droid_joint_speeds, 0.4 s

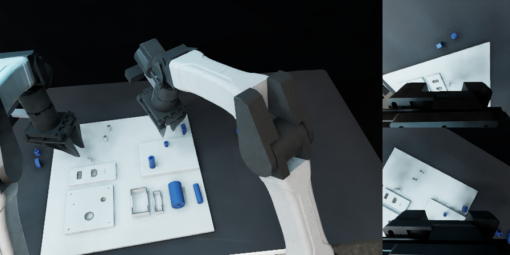R joints 29 125 108 -52 0 0, 410 -19 85, 32 18 -93, 49 -87 0, 30. L joints 1 126 106 -75 4 -72, 392 206 74, -8 -7 -99, 96 -28 -5, 27. Camera -115 0 707, 64 -10 -76, -15 -99 0

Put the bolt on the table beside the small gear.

[0.00, 0.01, 0.01, 0.00, 0.00, 0.00, 0.59, 0.00, 0.01, 0.01, -0.01, -0.02, 0.01, 0.64]
